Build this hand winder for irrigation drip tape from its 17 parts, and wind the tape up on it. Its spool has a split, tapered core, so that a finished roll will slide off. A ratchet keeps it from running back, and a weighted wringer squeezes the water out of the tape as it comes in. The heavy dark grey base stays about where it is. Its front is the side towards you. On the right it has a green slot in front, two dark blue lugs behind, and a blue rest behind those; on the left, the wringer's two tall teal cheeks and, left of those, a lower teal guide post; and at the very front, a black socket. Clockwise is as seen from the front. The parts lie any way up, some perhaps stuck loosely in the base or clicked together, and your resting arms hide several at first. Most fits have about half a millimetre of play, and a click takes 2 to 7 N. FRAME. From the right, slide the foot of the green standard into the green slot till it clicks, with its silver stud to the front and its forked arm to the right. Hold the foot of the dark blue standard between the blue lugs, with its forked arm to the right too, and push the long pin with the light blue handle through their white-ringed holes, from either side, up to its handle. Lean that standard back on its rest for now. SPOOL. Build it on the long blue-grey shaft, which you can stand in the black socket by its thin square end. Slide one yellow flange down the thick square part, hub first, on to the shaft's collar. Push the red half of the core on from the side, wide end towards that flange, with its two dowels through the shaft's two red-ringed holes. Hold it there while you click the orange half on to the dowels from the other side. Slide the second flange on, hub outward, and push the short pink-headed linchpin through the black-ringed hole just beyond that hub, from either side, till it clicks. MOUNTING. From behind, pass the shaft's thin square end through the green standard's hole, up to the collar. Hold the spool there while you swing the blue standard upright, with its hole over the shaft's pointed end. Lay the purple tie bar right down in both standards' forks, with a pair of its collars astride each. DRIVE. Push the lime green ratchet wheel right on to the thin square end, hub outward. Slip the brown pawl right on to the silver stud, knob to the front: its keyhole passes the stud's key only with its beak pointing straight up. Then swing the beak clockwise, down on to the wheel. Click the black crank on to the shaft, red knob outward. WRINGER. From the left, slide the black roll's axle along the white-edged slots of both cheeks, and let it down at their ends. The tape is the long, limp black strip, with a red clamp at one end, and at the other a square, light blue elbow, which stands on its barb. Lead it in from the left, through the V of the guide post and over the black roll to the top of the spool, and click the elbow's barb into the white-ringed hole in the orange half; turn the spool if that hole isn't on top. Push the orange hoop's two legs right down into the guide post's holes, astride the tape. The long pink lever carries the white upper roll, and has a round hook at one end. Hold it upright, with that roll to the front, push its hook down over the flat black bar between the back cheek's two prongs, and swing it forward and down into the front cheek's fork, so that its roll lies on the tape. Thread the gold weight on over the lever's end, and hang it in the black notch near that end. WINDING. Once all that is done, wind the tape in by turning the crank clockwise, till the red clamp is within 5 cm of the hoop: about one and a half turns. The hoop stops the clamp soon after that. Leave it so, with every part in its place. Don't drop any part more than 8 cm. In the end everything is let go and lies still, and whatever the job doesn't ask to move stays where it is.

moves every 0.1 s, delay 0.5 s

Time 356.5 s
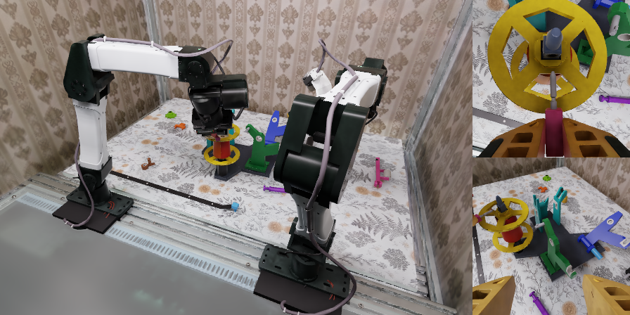C535 R543589416444544570578501562053 L492602415512585552599489497012

L502500505502500498490
L500503505501499500490
L497504503
L497504502501501501490
L498503501
L499502502
L499501504
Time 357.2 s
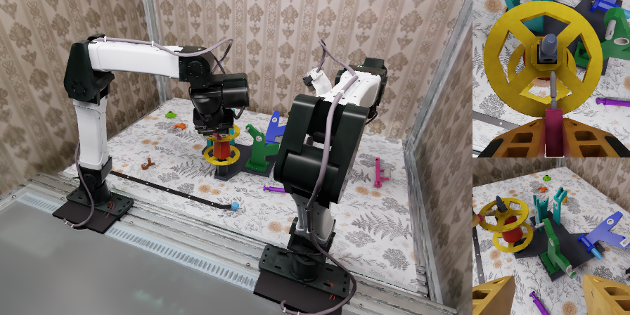C535 R543589416444544570578501562053 L493602416513584553599487497012

L499501505
L498501506
L497502506
L496502506500502503490
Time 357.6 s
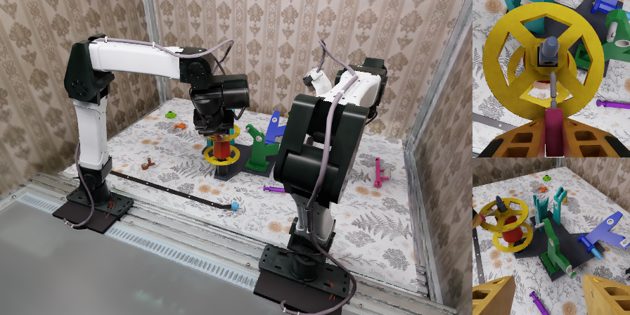C535 R543589416444544570578501562053 L493603416513584553599487498012

L496502504500502503490
L496501502500502502490
L496501500500502502490
L497501499500503502490
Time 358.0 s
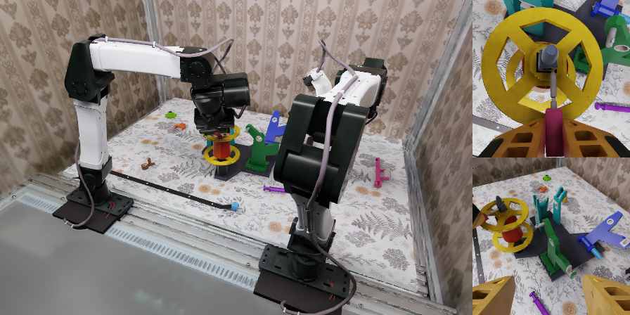C535 R543589416444544570578501562053 L494603418513583554599486499012

L497501499500503502490
L496501500500503502490
L497500500
L498499499
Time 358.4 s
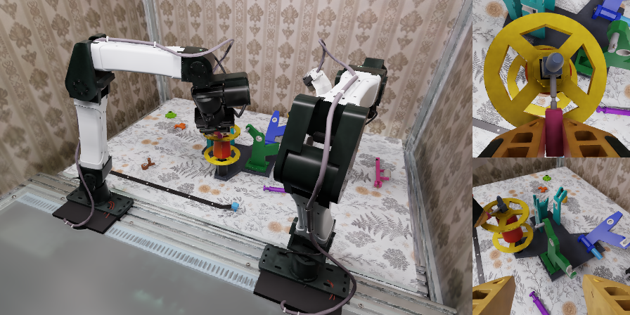C535 R543589416444544570578501562053 L494603419512583554599486500012

L498499499
L498499499
L498499498
L498499498
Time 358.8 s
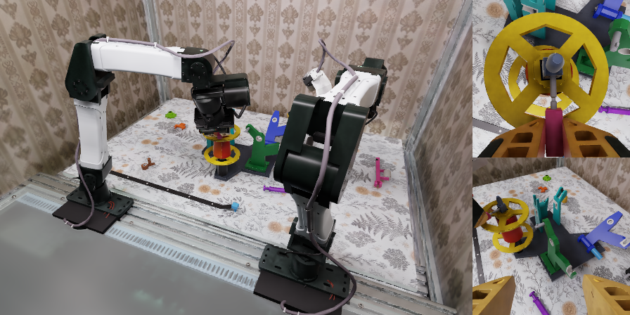C535 R543589416444544570578501562053 L493604419511583554599487498012

hold
hold
hold
hold
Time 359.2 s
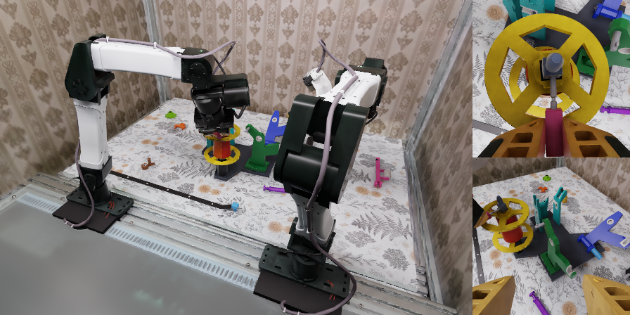C535 R543589416444544570578501562053 L493604420512583554599488497012

hold
hold
hold
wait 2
L499499499500498500490
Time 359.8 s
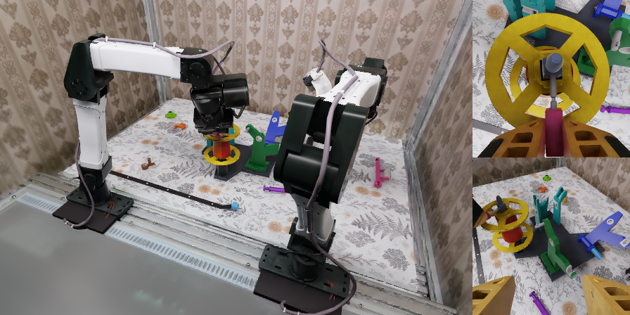C535 R543589416444544570578501562053 L493604419512583554599488497012

L498499498501496501490
L498499497501494501490
L498499497501494501490
L501499496501494501490
L504501495501495501490
L504501496501497502490
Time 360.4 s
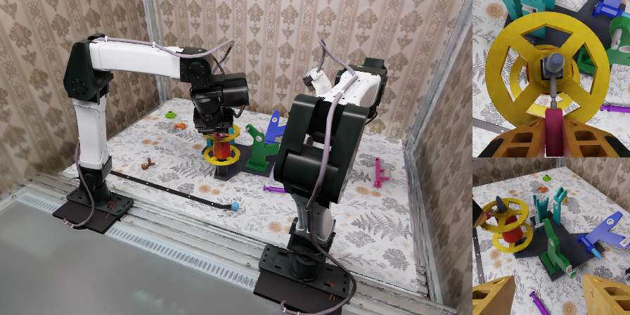C535 R543589416444544570578501562053 L493603419512584553599488497012

L503502497502498503490
L503504498502499504490
L504505498502500504490
L504505499502500503490
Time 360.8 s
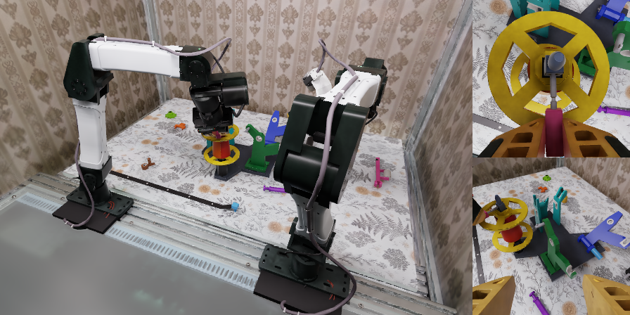C535 R543589416444544570578501562053 L492603419511584553599485503012

L504505499502500503490
L503504499502500503490
L502502500
hold
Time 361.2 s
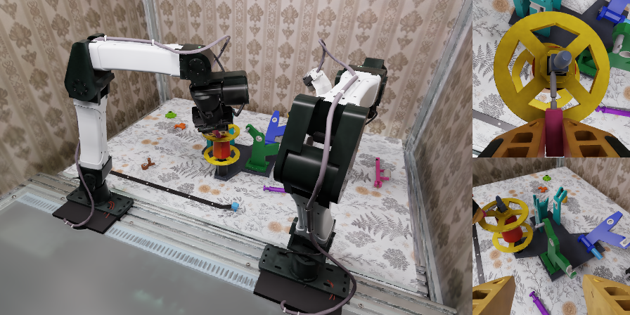C535 R543589416444544570578501562053 L492602418510584553599485505012

L500498502
L500498502
L500498502
hold
